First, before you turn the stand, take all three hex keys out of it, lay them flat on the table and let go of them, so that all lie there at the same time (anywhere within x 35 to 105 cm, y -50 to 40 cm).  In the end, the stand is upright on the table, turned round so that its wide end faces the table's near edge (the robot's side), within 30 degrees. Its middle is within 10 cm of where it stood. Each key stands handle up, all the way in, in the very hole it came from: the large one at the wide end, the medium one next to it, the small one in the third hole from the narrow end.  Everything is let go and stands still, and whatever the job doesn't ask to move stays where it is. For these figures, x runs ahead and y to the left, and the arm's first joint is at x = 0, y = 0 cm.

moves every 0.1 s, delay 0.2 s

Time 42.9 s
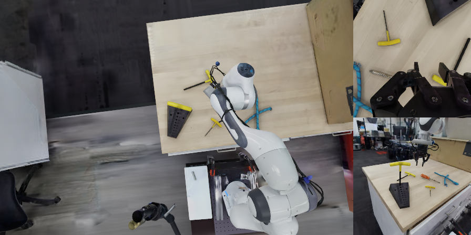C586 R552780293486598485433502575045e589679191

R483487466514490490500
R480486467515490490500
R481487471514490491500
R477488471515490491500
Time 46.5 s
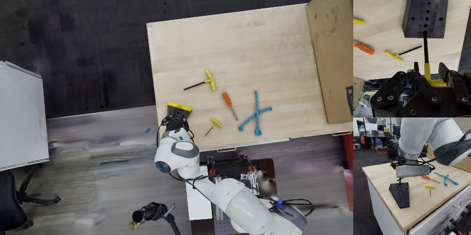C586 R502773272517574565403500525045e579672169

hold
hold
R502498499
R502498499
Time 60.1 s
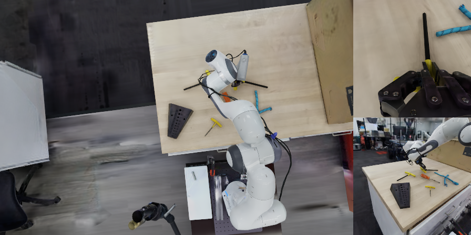C586 R599811326566573484480497402014e580719227

R506503502503497493490
R505503502503497494490
R505502502503498494490
R504501502503498494490
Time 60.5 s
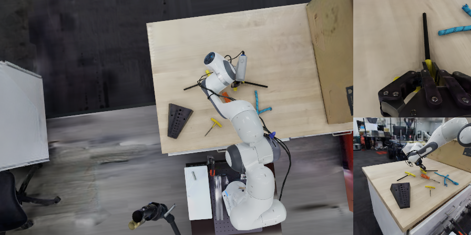C586 R599813326568572485483496402014e580720228

R504501502503498494490
R503500502503498494490
R503500502503498495490
R503500502503498495490
R503499501503499495490
R502498500503500496490
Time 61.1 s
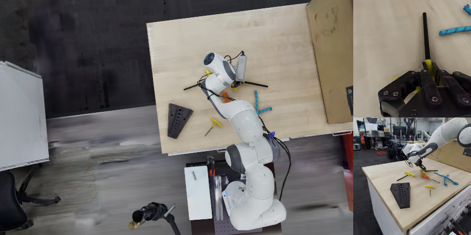C586 R600814326569571486484497401014e579720228

R501497499502500497490
R501497499
R501497499
R501497499
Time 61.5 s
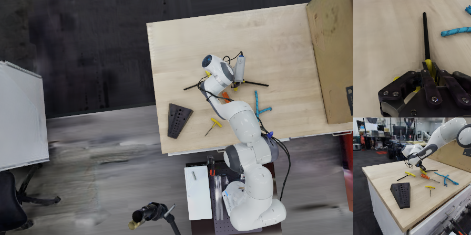C586 R600814326572569489485499401014e578720227

R501497499
R500497499
R500498499
R500499499
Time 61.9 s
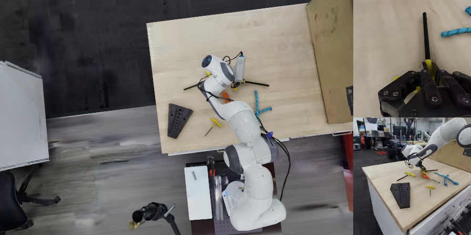C586 R600814327572568489485500401014e578720227

R500500499
R499500499
hold
hold
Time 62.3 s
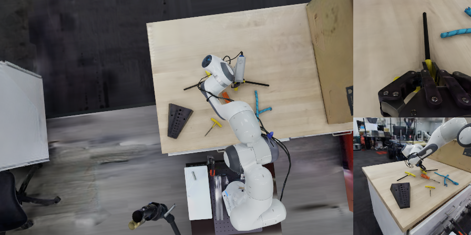C586 R601813326572568489485500401014e578719227

hold
R499501500500500501531
R499501500500500501531
R499501500500500501530
R499501499500500501520
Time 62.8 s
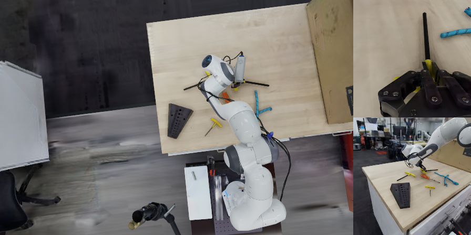C586 R601813326572568489485500401020e578719227

R500503499499500501510
R500503499
R500503500
R500503500
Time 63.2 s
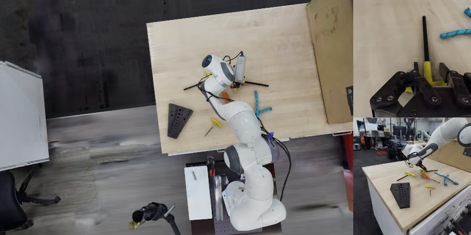C586 R600813326572568489485500401045e578719227

R500502500
hold
hold
hold
hold
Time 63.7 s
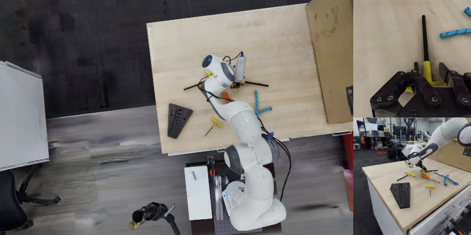C586 R601813326572569489485500401045e578718227

R498489501
R498477500500498501500
R484466489500492505500
R470458478501485508500
R462462467500483510500
R462467459500483509500
R466475456499483508500
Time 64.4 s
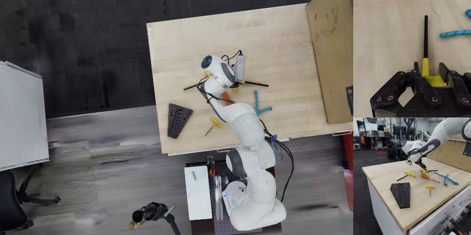C586 R595806326568573495493500400045e579711223

R479485464499487505500
R480489466499487505540
R478491468499487506540
R473491467498485506540
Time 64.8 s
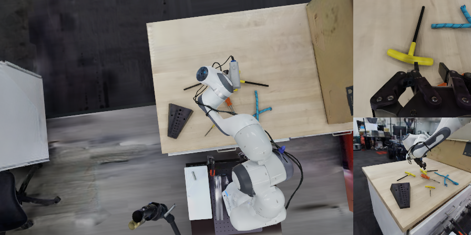C586 R582799316561579505508500400046e580695212

R480490473499488505532
R478490472498488505522
R476490471498487506513
R471491469497486508500
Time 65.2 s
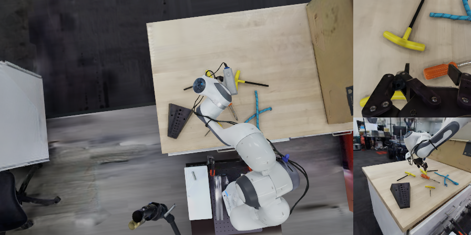C586 R573798309555582512521500402081e581688204

R477492473498489507500
R477491473497489507500
R474492472497488507500
R470493470496487508500
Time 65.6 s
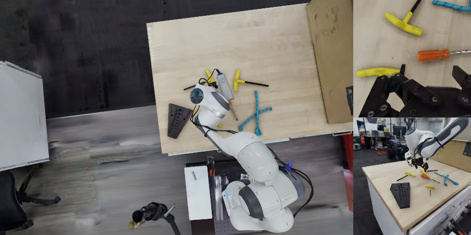C586 R564796301548586518534500406089e582683197

R477494475497490506500
R476493475496489506500
R473494474496488507500
R468494472495487508500
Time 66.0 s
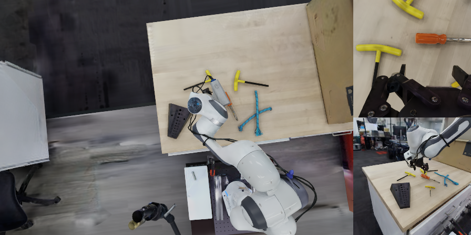C586 R555795293540589520546500411089e583679190

R476494477496490506500
R476493477496489506500
R473494476496488506500
R468495473495486507500
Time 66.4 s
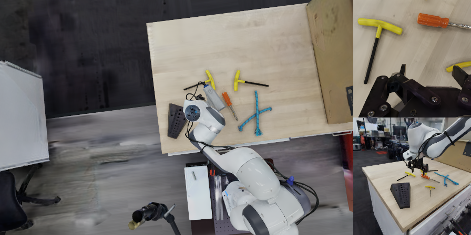C586 R545795286532592521556499417089e583677185

R475495478496489506500
R474495478496489506500
R471495477495488506500
R466496473494486506500
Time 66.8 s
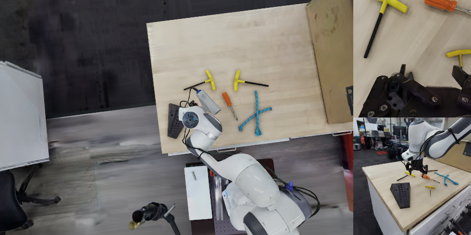C586 R536795278524595521566499425089e583675181

R472496479495489505500
R471496478495489505500
R468497477494488505500
R463498474494486506500
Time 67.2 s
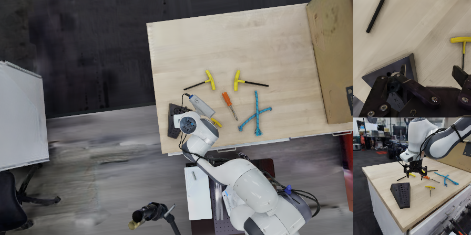C586 R527795271517597518575499434089e582674178

R470497479495489505500
R469498478495489505500
R468499477494488505500
R463500474493486505500
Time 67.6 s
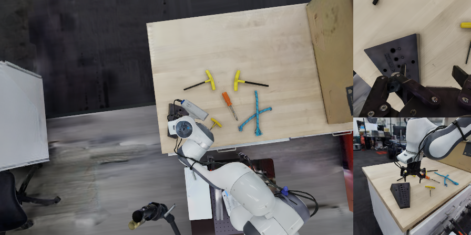C586 R518795263511598514583499444089e581674177

R469500479494488504500
R470502481494489504500
R472504483494490504500
R473506485494491504500
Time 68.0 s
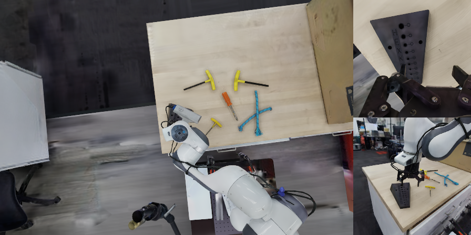C586 R509795255506599510589499455089e580674176

R474506487494492503500
R475505490494493503500
R479503495495495503500
R481503498496495503500
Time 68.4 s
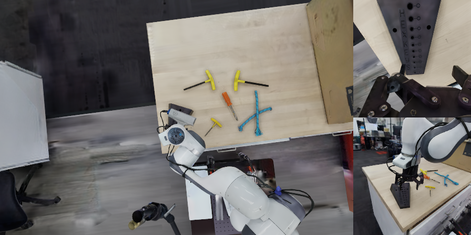C586 R504797250504600506593498463089e579674176

R482503500496496503500
R482504500496496503500
R482505500496496503500
R481505500496496503500
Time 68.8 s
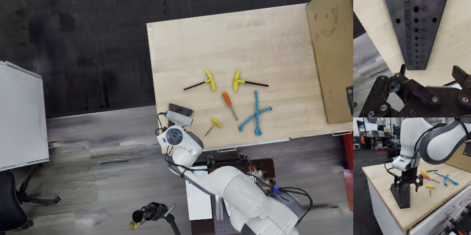C586 R501799247503600504594498467089e578675177

R481505500496496503500
R483503501497498503500
R485501503497499503500
R487499504497499502500
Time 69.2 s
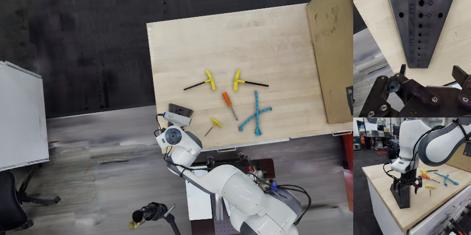C586 R500801246503600502595498470089e578675179

R487498504498499502500
R488498504498499502500
R488498504498499502500
R490499503
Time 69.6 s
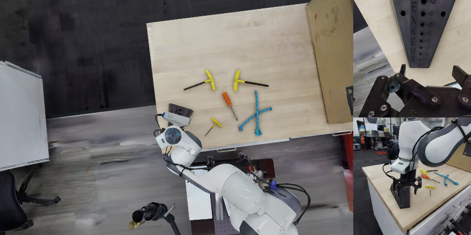C586 R499801246502600502596499471089e577676180

R494500503
R498500502
hold
R503499499
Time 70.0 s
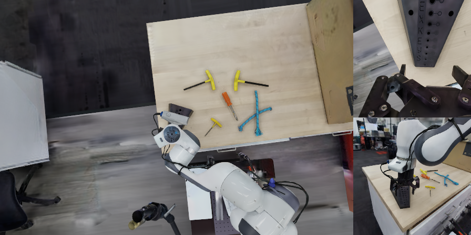C586 R496801247500600501596501472089e576676181

R503499498
R502499498
R502498499
R502498500
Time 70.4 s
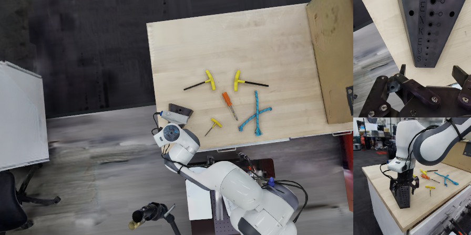C586 R496801247500600500596500472089e576677182

R502498500
R502498500
R502498500
R502508499
R502518499
R502527499
R501533499
R500532501
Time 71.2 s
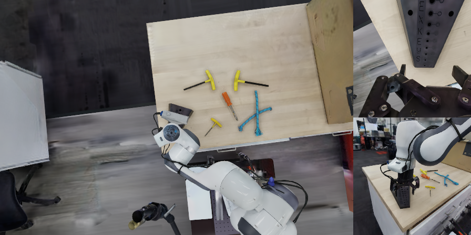C586 R496802247501600499596499472089e576677182

R500530502
R499525503
R498522503
R498519502503501500500
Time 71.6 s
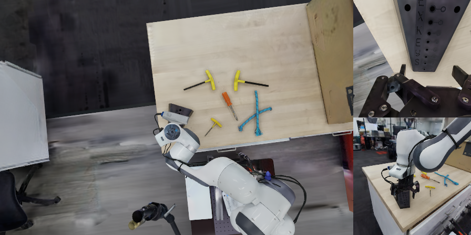C586 R497809246501600497596499472089e575679186

R498516502503502500500
R498515502503502501500
R498516502503502501500
R498517502503501501500
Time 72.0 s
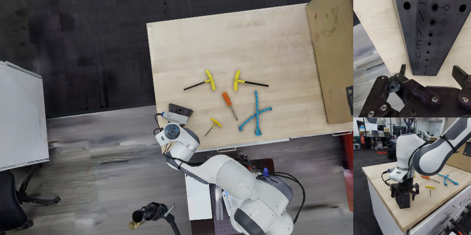C586 R497813246501600497596498473089e574680188

R498515502503501500500
R498512501503501500500
R498509502503501500500
R497507502504502501500
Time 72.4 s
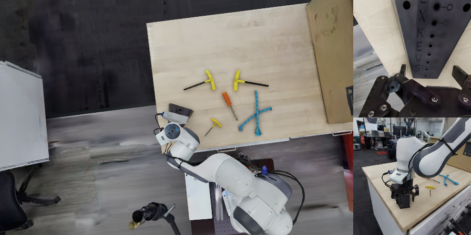C586 R497815246501600497596498473089e573681189

R497507502504502501500
R498507502503502501500
R499507500
R500505500
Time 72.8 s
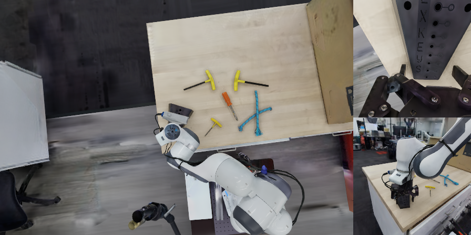C586 R497815247501600498596499472089e573681190

R500503500
hold
hold
hold
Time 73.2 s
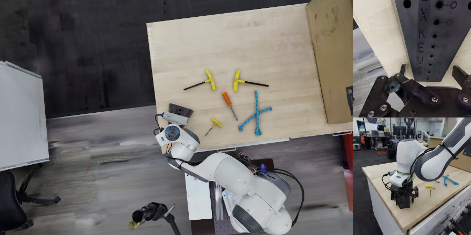C586 R496817246500600500596500471089e573682191

hold
R501499501500500500460
R501499501500500500460
R501499501500500500460
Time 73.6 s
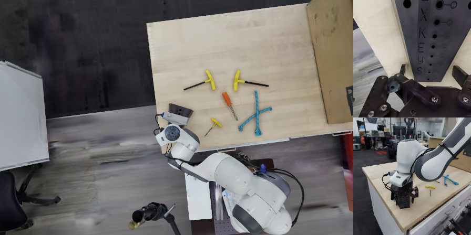C586 R496817246500600500596500471087e573682191

R501499501500500500460
R501499500500499500460
R501499500500499500460
R501499500500499500460
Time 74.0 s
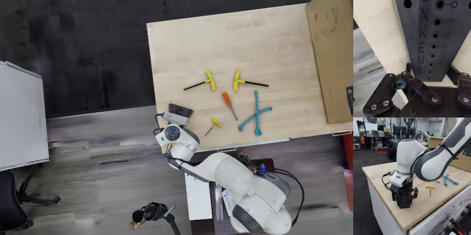C586 R496817247500600500596500471072e573682191

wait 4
R500492500
R500485500
R501475501
R501466502
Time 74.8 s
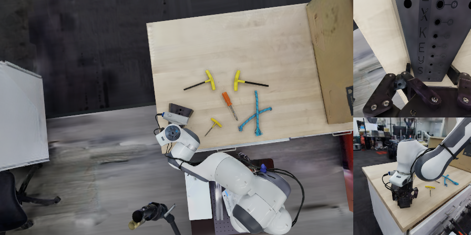C586 R497817247500600500596500471072e573681190

R500470504499508499490
R496478506499517500490
R493486508498524500490
R491493510498527500490
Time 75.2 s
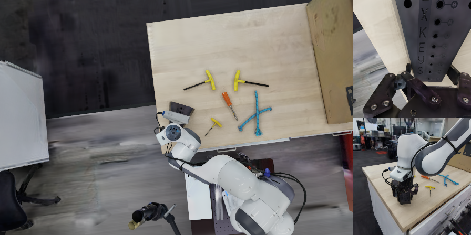C586 R498811249500600502595500469072e575680188

R491495512497529500490
R488497513497529500490
R486499513497530500490
R485500513497530501490
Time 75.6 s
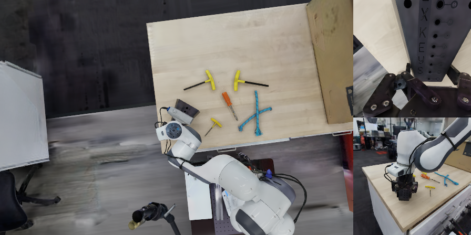C586 R498808253500600503585501447072e575679187

R485500513497530501490
R486500514497530500490
R486499515496530500490
R486499515496530500490
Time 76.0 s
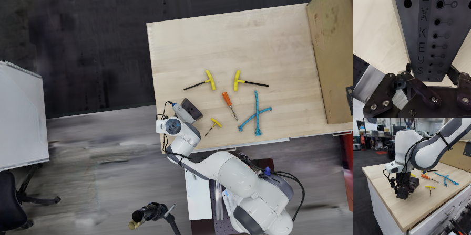C586 R497808257500600503567502425072e574681190

R487500515497530500490
R488500515497530500490
R488501515497530500490
R488500515497530500490
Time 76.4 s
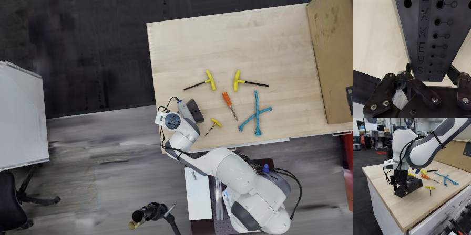C586 R496808262500600503543502410072e572683192

R489500515497529500490
R490501515497529500490
R490501515497530500490
R491501515496530500490
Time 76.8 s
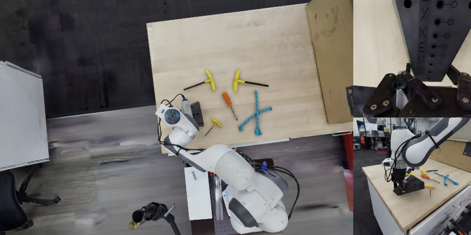C586 R496808268500600503516503401072e571684194

R491501515496530500490
R492501515497529500490
R492501515497529500490
R493501514497530500490
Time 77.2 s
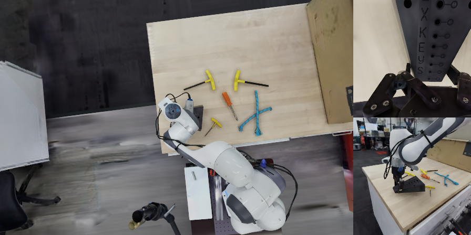C586 R496808273500600503488502401072e570686196

R493501514497530500490
R494501514497530500490
R494502513496529500490
R494502513496529500490
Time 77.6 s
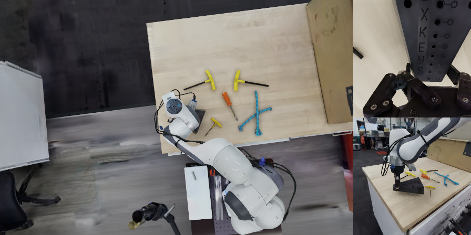C586 R497808279499600503461503408072e569688198

R495502513496529500490
R495502513497529500490
R495502512497530500490
R495502511497530500490
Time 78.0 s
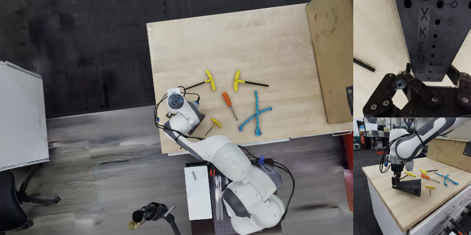C586 R499808284499600503437502422072e568689199

R496502511496529500490
R496502510496529500490
R496503511496529499490
R496504511497529499490
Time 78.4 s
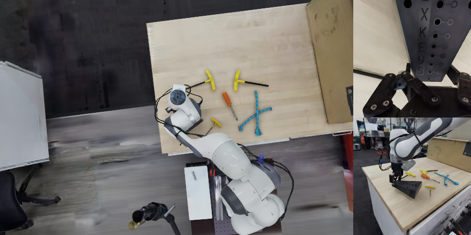C586 R501808289499600503418501443072e567691201

R496508511497529500490
R496511510497529500490
R495515508497524500490
R493516506497518500490
